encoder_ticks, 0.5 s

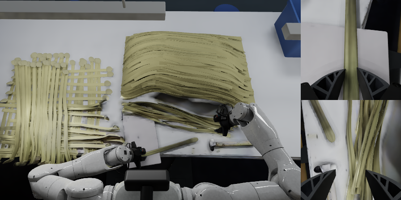R joints 6 -6 -22 -95 19 15 69, 360 -380 148, 3 26 -97, 99 -14 0, 49. L joints 70 -33 -18 -127 -31 46 -5, 213 31 25, 15 -49 -86, -96 -29 0, 28. Camera 56 -13 1200, 40 1 -92, 1 -100 -1
2111,1978,1796,962,2264,2215,2831,49,2844,1675,1846,602,1698,2575,1996,28

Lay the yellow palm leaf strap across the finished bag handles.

2111,1978,1796,962,2264,2215,2831,50,2828,1772,1733,491,1567,2649,2006,0
